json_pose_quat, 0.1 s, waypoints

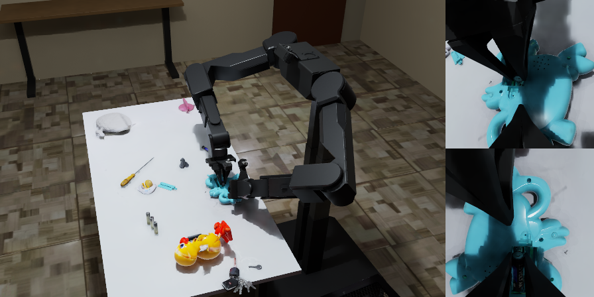R 366 95 39, 1 30 -95, 100 -2 1, 14. L 356 148 38, 27 -79 -55, -94 -10 -32, 0. Camera 857 1492 1202, -27 -78 -56, -94 33 0
{"right": {"position": [0.366, 0.095, 0.039], "rotation": [0.105, -0.706, -0.691, -0.112], "gripper": 0.014}, "left": {"position": [0.356, 0.148, 0.038], "rotation": [0.194, 0.603, -0.642, 0.432], "gripper": 0.000}}

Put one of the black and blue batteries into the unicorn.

{"right": {"position": [0.368, 0.095, 0.041], "rotation": [0.103, -0.707, -0.692, -0.108], "gripper": 0.020}, "left": {"position": [0.342, 0.155, 0.015], "rotation": [0.199, 0.615, -0.646, 0.405]}}
